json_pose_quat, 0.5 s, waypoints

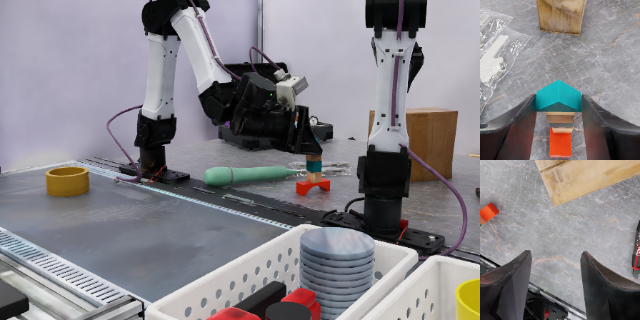R 283 -179 236, 35 26 -90, 59 -81 0, 45. L 145 -59 105, 92 -34 -18, -34 -94 3, 40. Camera -809 -694 339, 73 64 -23, 66 -75 0
{"right": {"position": [0.283, -0.179, 0.236], "rotation": [0.069, -0.927, -0.303, -0.209], "gripper": 0.045}, "left": {"position": [0.145, -0.059, 0.105], "rotation": [0.120, 0.757, -0.124, 0.631], "gripper": 0.040}}

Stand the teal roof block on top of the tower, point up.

{"right": {"rotation": [0.069, -0.927, -0.303, -0.210]}, "left": {"position": [0.145, -0.060, 0.106], "rotation": [0.124, 0.756, -0.124, 0.630], "gripper": 0.062}}
